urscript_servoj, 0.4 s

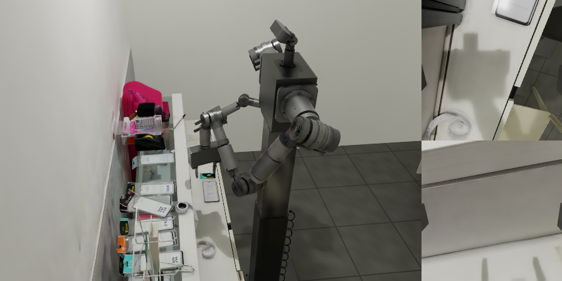R joints 67 -102 -78 -124 9 42 -12, 378 -328 207, 85 -7 -52, -13 -99 -9, 80. L joints -114 -105 146 -109 -19 131 4, 369 111 231, -1 -6 -100, -96 -27 2, 80. Camera 495 1559 1407, -9 -82 -56, -99 10 0
servoj([1.1681, -1.7774, -1.3676, -2.1692, 0.1631, 0.7256, -0.2048]) # right
rq_move(0) # right
servoj([-1.9936, -1.8309, 2.5524, -1.9047, -0.3249, 2.2794, 0.0763]) # left
rq_move(1) # left

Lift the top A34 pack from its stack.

servoj([1.5026, -2.0003, -1.7137, -2.1285, -0.5175, 1.2757, 0.4175]) # right
servoj([-2.1784, -1.7300, 2.3332, -1.9359, -0.4837, 2.3794, -0.0832]) # left
rq_move(0) # left
